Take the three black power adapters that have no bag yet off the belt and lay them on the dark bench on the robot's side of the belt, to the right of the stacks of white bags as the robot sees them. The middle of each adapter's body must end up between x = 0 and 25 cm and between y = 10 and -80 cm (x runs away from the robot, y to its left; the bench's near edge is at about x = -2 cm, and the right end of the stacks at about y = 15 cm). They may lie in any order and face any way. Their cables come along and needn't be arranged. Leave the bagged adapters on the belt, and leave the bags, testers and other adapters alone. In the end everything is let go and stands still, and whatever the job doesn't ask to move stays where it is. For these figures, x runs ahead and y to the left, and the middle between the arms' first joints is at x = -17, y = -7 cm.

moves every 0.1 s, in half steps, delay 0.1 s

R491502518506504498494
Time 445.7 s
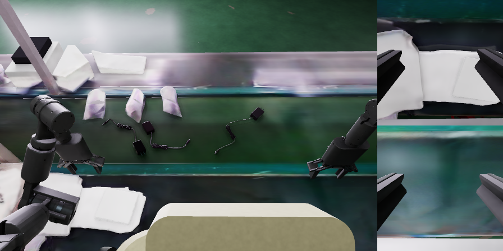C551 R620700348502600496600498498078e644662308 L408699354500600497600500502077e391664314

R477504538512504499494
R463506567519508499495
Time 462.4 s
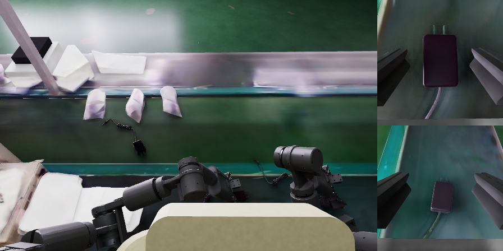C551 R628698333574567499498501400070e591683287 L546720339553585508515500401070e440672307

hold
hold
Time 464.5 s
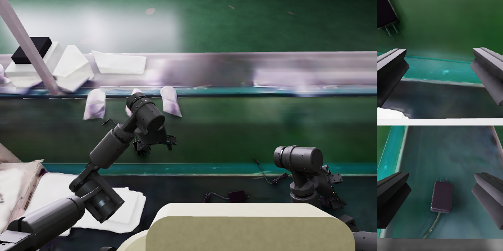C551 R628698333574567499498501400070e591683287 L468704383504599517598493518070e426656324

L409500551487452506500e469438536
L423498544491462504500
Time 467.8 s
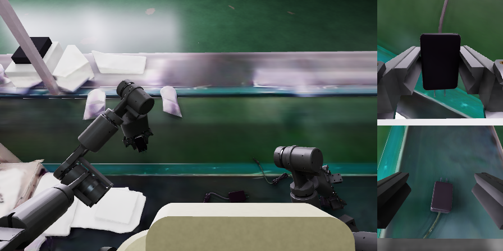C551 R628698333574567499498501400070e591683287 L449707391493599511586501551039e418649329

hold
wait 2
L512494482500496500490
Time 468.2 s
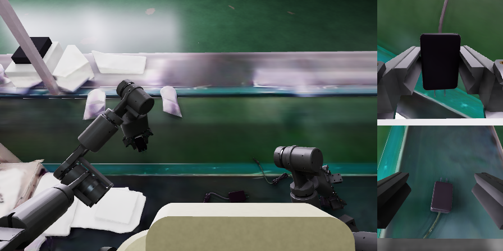C551 R628698333574567499498501400070e591683287 L449707391493599511586501551039e418649329

L524490464499494498490
L542486434499490498490
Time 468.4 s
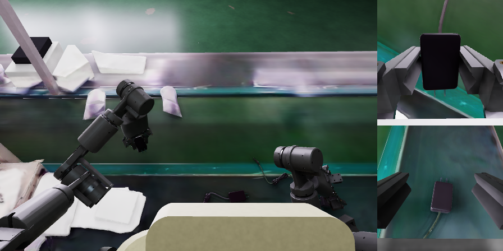C551 R628698333574567499498501400070e591683287 L450706389493599511584500553039e419650329

L558480411499486498490
L566484396497486499490
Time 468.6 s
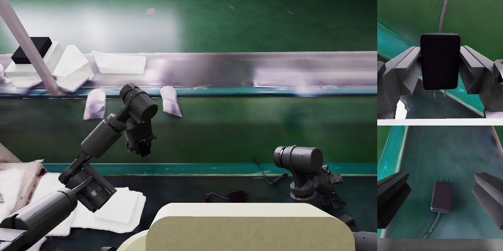C551 R628698333574567499498501400070e591683287 L455704381493599510582500558039e422653327

L570488391497486499490e543530478
L570496391498486497490e539526475
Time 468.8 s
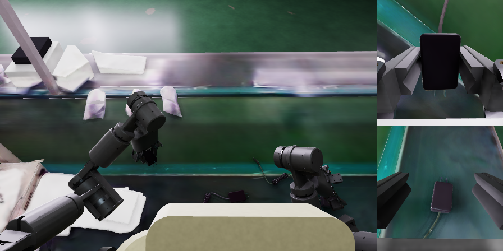C551 R628698333574567499498501400070e591683287 L463702369492599509578500563039e427657324

L570502391498486497490
L568516394497486499490
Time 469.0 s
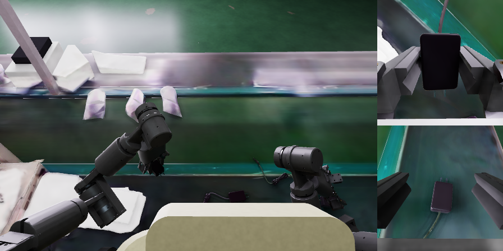C551 R628698333574567499498501400070e591683287 L470702358493599508573500568039e432660321

L565526401497486499490
L550544421499488498490e512528472
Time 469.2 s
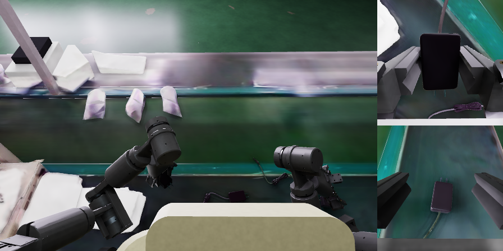C551 R628698333574567499498501400070e591683287 L477704347493599507569500572039e438664316

L537558441499490498490e487526482
L518560463
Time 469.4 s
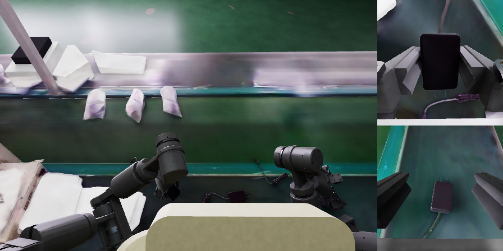C551 R628698333574567499498501400070e591683287 L483709339493600506566500575039e440668312

L511556480
L504542492
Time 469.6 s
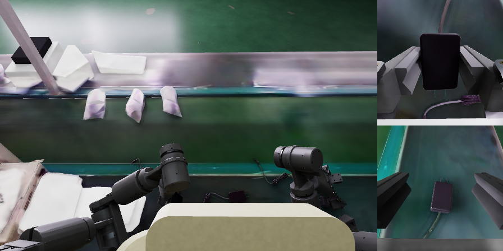C551 R628698333574567499498501400070e591683287 L485715336494600506565499576039e439670310

L502530496
L502514499
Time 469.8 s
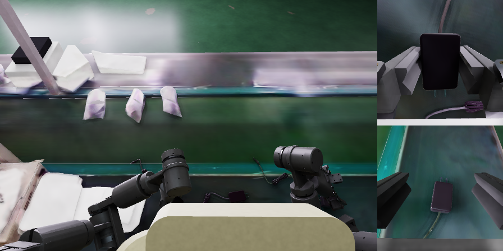C551 R628698333574567499498501400070e591683287 L485719335494600506565500576039e438672309

L500504500
hold
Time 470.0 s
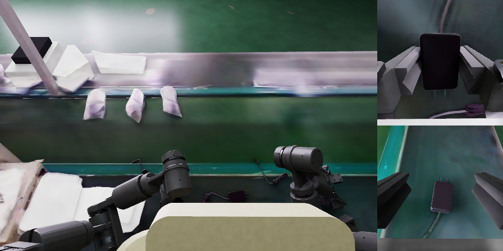C551 R628698333574567499498501400070e591683287 L485720335493600506565500576039e437672309

hold
L500498500500500500533
L500496500500500500533
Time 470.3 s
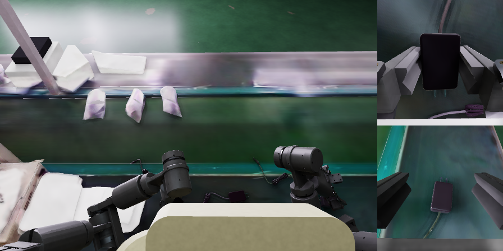C551 R628698333574567499498501400070e591683287 L485720335493600506565500576040e437672309

L500498500500500500531
L500500500500500500514
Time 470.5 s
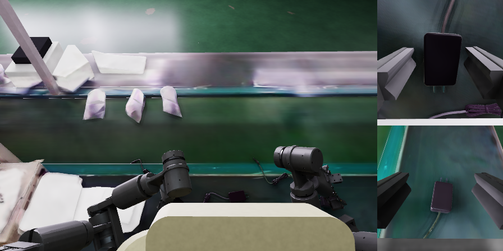C551 R628698333574567499498501400070e591683287 L485720335493600506565500576063e437672309

hold
hold
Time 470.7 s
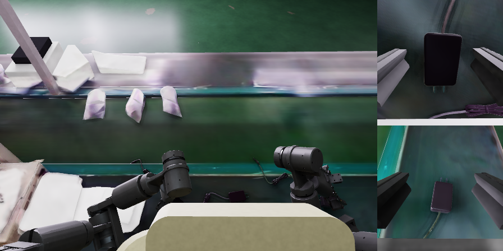C551 R628698333574567499498501400070e591683287 L485720335493600506565500576070e437672309

hold
L500476500
L500450500
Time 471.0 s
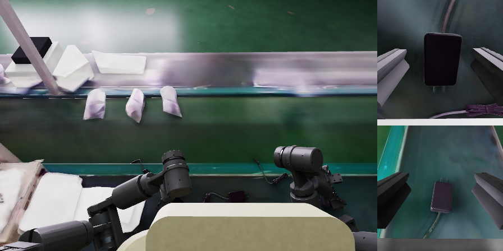C551 R628698333574567499498501400070e591683287 L485719335493600506565500576070e438672309

L502428499
L502414499
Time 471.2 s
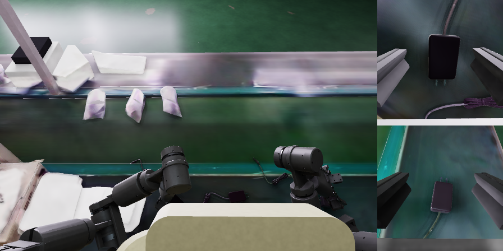C551 R628698333574567499498501400070e591683287 L484713335493600506565500576070e440670310

L503432501e511456536
L501456502e493460536
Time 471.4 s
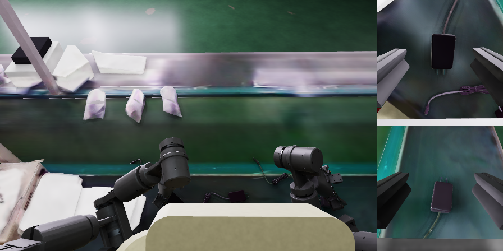C551 R628698333574567499498501400070e591683287 L485704335493600506565500576070e443666313

L498478501
L500494500
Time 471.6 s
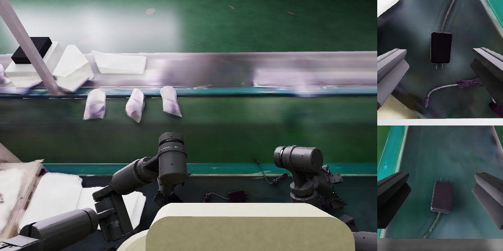C551 R628698333574567499498501400070e591683287 L485700335493600506565500576070e443662316

hold
hold
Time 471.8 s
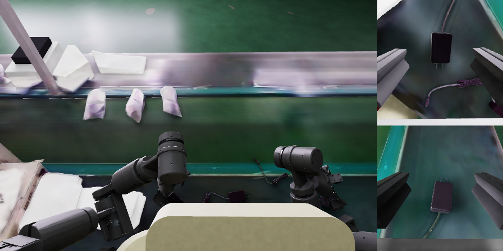C551 R628698333574567499498501400070e591683287 L485700335493600506565500576070e443662316

hold
hold
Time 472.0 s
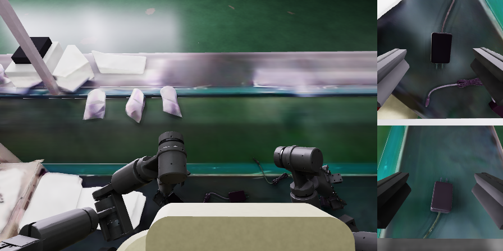C551 R628698333574567499498501400070e591683287 L485700335493600506565500576070e443662316

hold
hold
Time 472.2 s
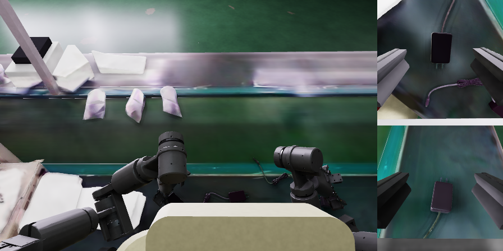C551 R628698333574567499498501400070e591683287 L485700335493600506565500576070e443662316

hold
hold
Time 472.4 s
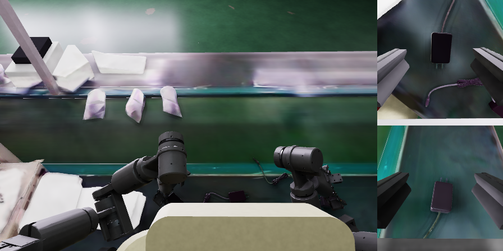C551 R628698333574567499498501400070e591683287 L485700335493600506565500576070e443662316

hold
hold
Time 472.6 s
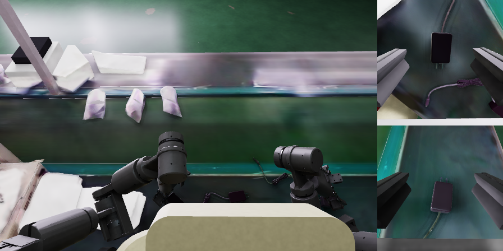C551 R628698333574567499498501400070e591683287 L485700335493600506565500576070e443662316

hold
hold
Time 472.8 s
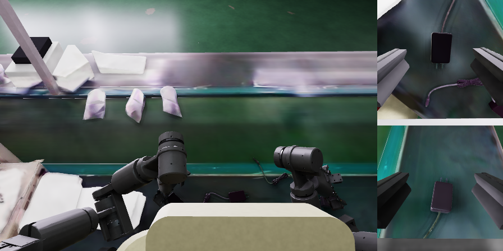C551 R628698333574567499498501400070e591683287 L485700335493600506565500576070e443662316

done
